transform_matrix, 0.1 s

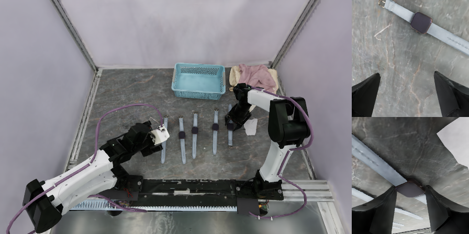R 322 -222 13, 0 0 -100, -66 -75 0, 44. L 198 199 92, 63 -32 -71, -76 -46 -46, 86. Camera -128 25 869, 50 6 -87, 6 -100 -3
right matrix: 0.754 -0.657 -0.003 0.322 -0.657 -0.754 -0.002 -0.222 -0.001 0.003 -1.000 0.013; gripper: 0.044
left matrix: 0.177 -0.758 0.627 0.198 -0.829 -0.459 -0.320 0.199 0.531 -0.463 -0.710 0.092; gripper: 0.086

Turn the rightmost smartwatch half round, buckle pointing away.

right matrix: 0.748 -0.663 -0.003 0.322 -0.663 -0.748 0.000 -0.221 -0.002 0.002 -1.000 0.017; gripper: 0.037
left matrix: 0.177 -0.758 0.628 0.198 -0.828 -0.460 -0.321 0.199 0.532 -0.463 -0.709 0.092
